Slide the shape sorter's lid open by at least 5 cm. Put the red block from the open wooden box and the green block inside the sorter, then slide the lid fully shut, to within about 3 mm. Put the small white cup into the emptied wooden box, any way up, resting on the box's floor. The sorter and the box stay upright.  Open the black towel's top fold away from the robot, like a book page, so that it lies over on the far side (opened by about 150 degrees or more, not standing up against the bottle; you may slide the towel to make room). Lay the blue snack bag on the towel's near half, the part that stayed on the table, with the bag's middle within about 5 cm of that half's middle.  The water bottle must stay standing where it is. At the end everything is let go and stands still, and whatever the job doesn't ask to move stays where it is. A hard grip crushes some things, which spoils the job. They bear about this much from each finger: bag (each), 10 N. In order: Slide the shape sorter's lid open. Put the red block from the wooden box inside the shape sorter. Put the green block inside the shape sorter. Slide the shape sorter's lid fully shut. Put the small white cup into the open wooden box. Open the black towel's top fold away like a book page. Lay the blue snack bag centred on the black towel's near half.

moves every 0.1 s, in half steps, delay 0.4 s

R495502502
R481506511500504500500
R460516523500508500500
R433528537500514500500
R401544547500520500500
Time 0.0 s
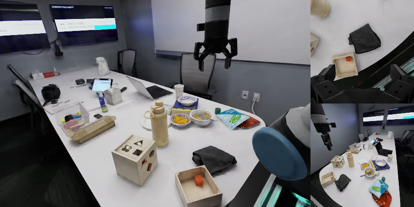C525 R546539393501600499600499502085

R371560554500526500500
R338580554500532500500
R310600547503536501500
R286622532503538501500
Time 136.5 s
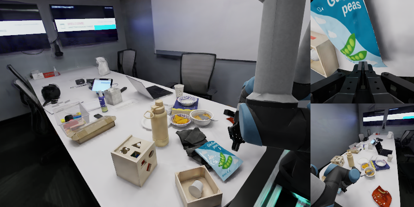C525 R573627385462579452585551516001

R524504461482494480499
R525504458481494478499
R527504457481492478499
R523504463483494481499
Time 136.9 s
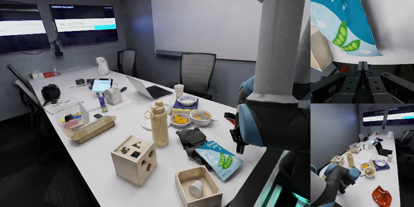C525 R576627380470578445588544515001

R517514470487494486499
R510526478491496491499
R506532484496498495499
R503538488
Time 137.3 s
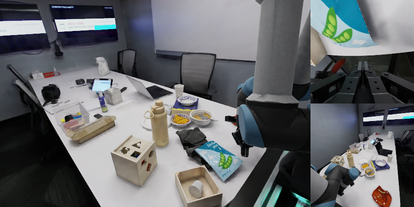C525 R579627376479576439592537515001

R501540488
R501540488
R500534491
R499532492
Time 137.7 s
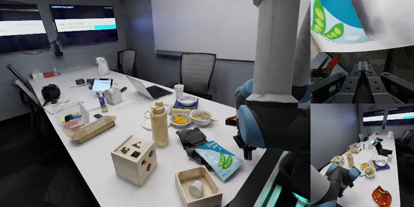C525 R581630373483575436593534515001

R498528495
R498524495
R496524495
R497522497
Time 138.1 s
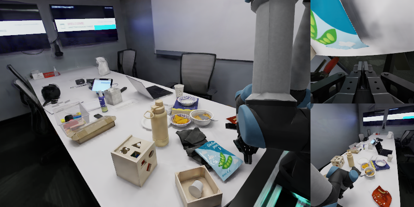C525 R581634372484575436593533515001

R497522497
R497518497
R494512501
R490508502
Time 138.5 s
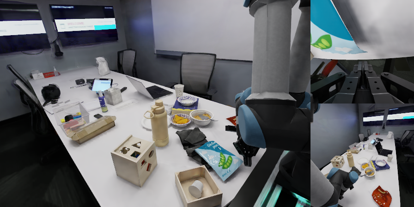C525 R581637372484575435593534515001

R489504505
R489504505
R489502505
R490502502
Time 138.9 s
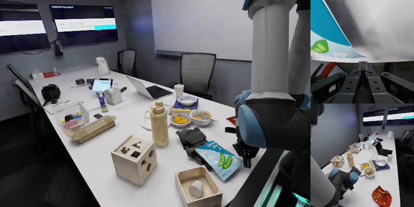C525 R581639372484575435593534515001

R490502502
R490502502
R490502502
R492504501
